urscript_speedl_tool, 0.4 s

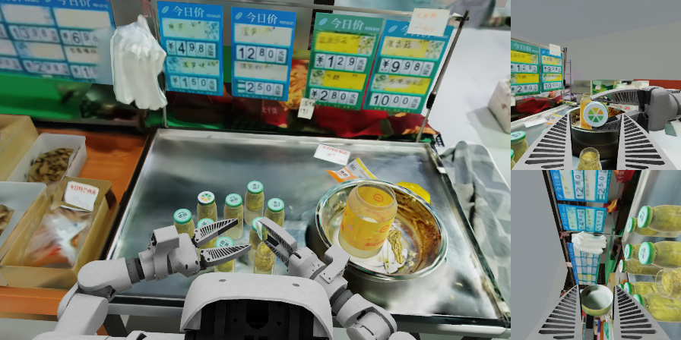R 52 788 628, -65 1 76, 5 100 3, 51. L -15 780 603, 91 0 41, 41 0 -91, 75. Camera 1055, 2 68 73, 100 -3 0

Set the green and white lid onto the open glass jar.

speedl(in_tool([-0.015, -0.015, 0.000, 0.04, -0.05, 0.11]), a=5) # right
rq_move(155) # right
speedl(in_tool([0.000, 0.000, 0.000, 0.00, 0.00, 0.00]), a=5) # left
rq_move(97) # left
